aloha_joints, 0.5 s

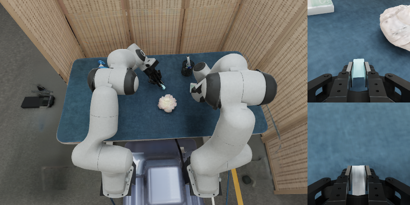R joints 12 15 -18 -141 -42 147 85, 447 -354 67, -6 -43 -90, -99 14 0, 18. L joints -8 51 -3 -85 -42 104 86, 570 -11 49, -46 -61 -65, -85 51 12, 16. Camera -148 20 1126, 46 1 -89, 0 -100 -2
[-0.135, 0.884, -0.055, -1.486, -0.731, 1.817, 1.492, 0.19, 0.217, 0.254, -0.316, -2.468, -0.725, 2.559, 1.480, 0.22]

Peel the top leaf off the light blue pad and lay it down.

[-0.175, 0.677, 0.034, -1.709, -0.871, 1.860, 0.686, 0.19, 0.108, 0.069, -0.178, -2.522, 0.027, 2.581, 0.828, 0.00]
